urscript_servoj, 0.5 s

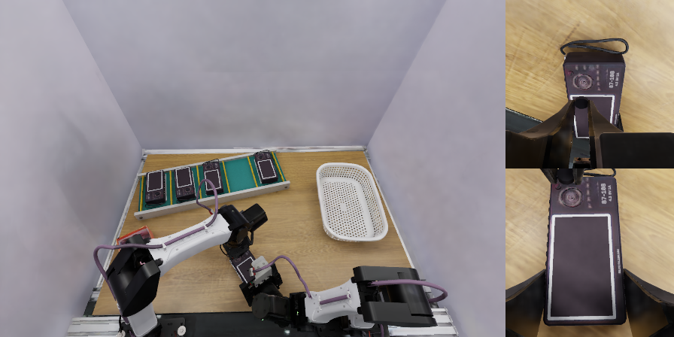R joints 84 86 21 27 46 29, 138 -19 35, 77 46 -45, 52 -85 2, 76. L joints -54 105 81 -65 -13 -84, 206 38 86, 19 13 -97, 51 -86 -2, 13. Camera -66 -8 887, 62 -3 -78, -5 -100 -1
servoj([1.4641, 1.5096, 0.3589, 0.4647, 0.8102, 0.4982]) # right
rq_move(31) # right
servoj([-0.9362, 1.8356, 1.4120, -1.1339, -0.2351, -1.4655]) # left
rq_move(215) # left

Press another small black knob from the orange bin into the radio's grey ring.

rq_move(76) # right
servoj([-0.9366, 1.8367, 1.3952, -1.1186, -0.2541, -1.4928]) # left
rq_move(255) # left
